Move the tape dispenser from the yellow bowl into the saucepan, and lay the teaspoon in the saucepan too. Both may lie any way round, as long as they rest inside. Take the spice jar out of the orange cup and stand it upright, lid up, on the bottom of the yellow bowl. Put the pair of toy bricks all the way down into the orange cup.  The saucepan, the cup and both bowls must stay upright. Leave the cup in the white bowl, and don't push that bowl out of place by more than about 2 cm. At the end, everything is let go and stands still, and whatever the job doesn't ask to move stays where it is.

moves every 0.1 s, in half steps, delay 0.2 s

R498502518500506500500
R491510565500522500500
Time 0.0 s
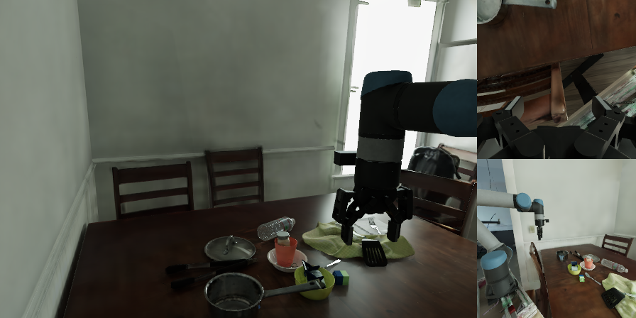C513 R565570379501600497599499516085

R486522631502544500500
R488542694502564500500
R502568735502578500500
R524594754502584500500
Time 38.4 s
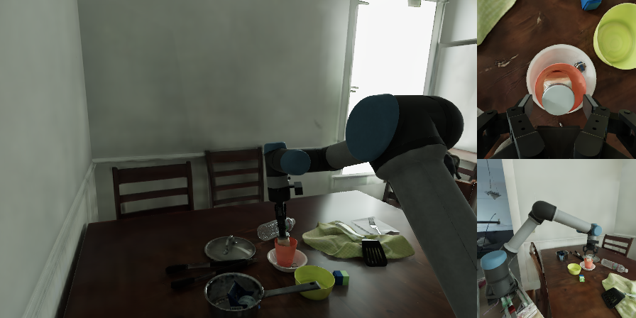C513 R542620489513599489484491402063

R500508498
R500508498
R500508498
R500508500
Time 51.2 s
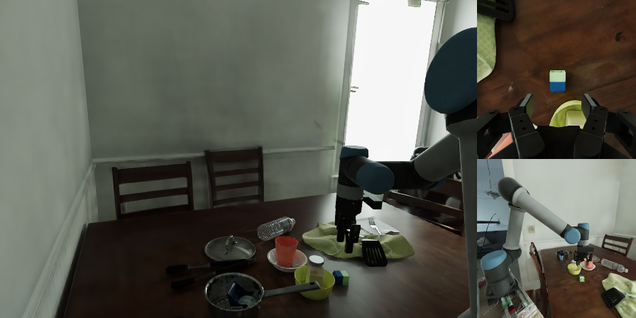C513 R586617463500600500503500400060

R500540502
R500608502
R500636498
R500590496
R500528496
hold
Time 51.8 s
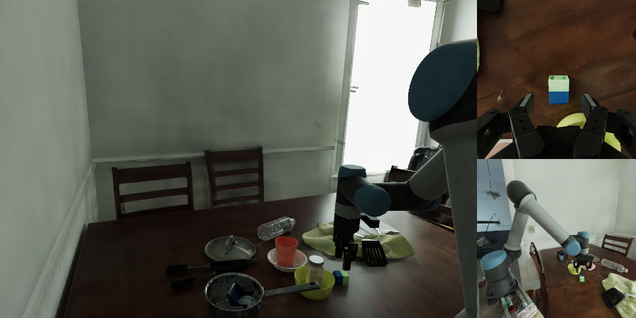C513 R586635463500600500503500400060

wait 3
R500502500500500500494
R500506500500500500494
R500510500500500500494
R500510500
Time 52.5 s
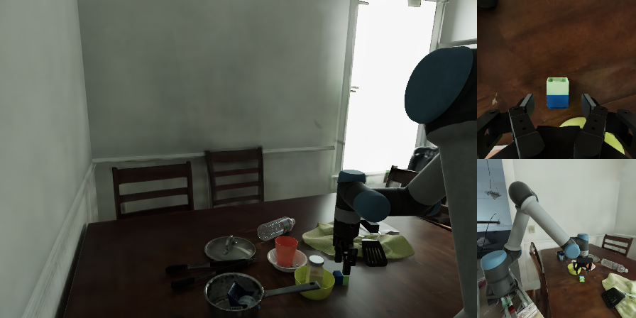C513 R586636463500600500503500400054

R500510500
R500510500
R500510500
R500508500
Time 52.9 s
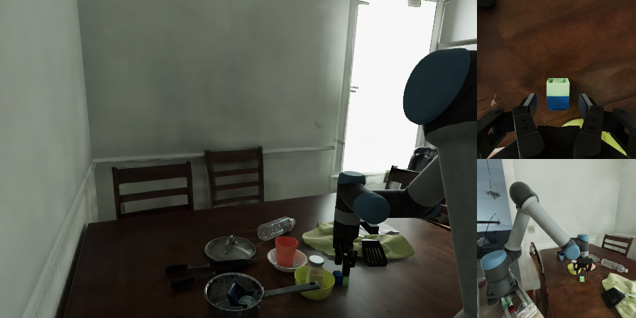C513 R586637463500600500503500400054

R500506500
R500508498
R500508498
R500508500
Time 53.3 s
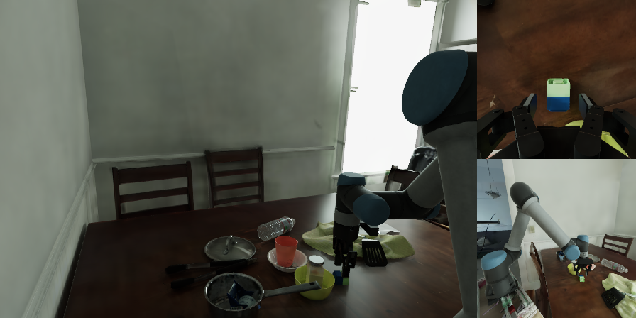C513 R586638463500600500503500400054

R500506500
R500508500
R500506500
R500506500
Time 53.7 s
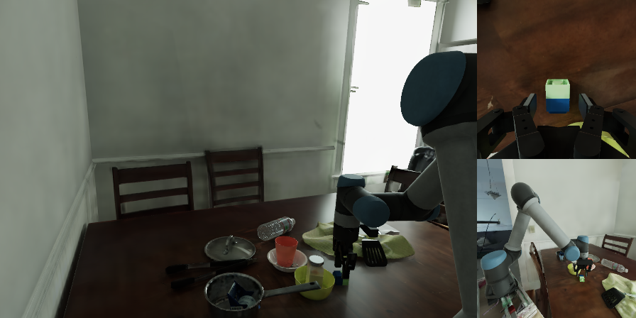C513 R586639462500600500503500400054

R500506500
R500508500
R500506500
hold
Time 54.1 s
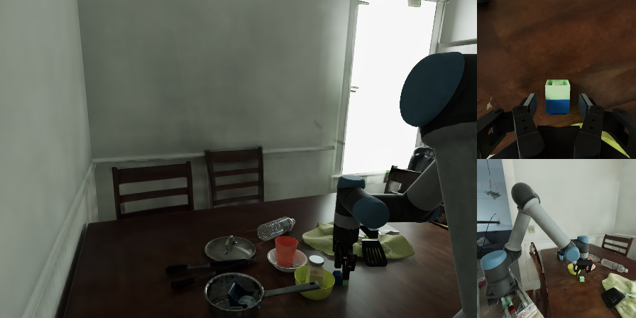C513 R586640462500600500503500400054

hold
hold
R500500500500500500460
R500500500500500500460
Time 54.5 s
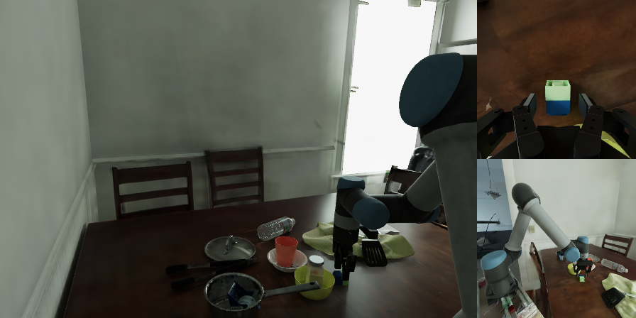C513 R586640462500600500503500400054

R500500500500500500460
R500500500500500500463
R500496498500500500471
R500498500500500500471
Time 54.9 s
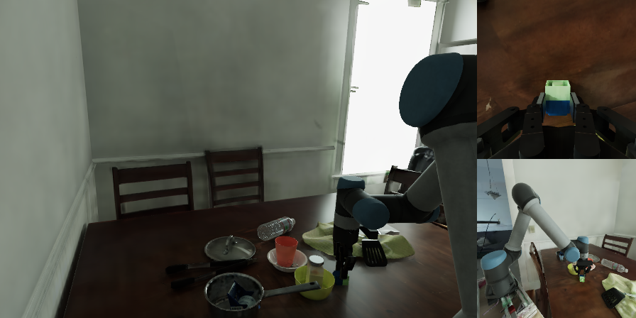C513 R586640462500600500503500400029

R500496500500500500471
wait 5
R500486502
R500474500
R500464500
R500464500
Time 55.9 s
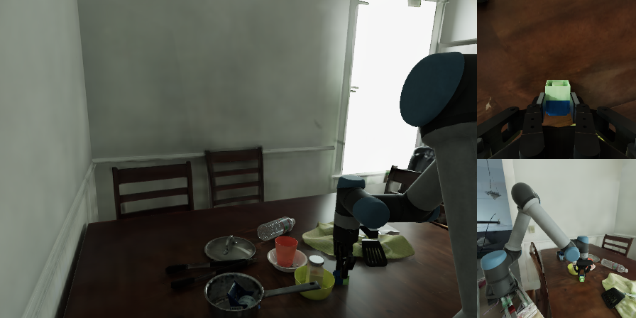C513 R586638462500600500503500400029

R500476502
R500476502
R500472502
R500464502
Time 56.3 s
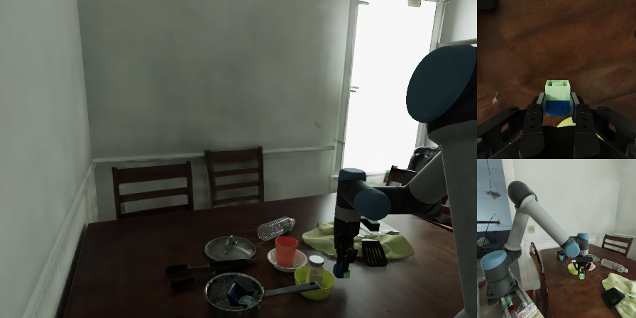C513 R586634462500600500503500400029

R500464502
R500476502
R500486502
hold
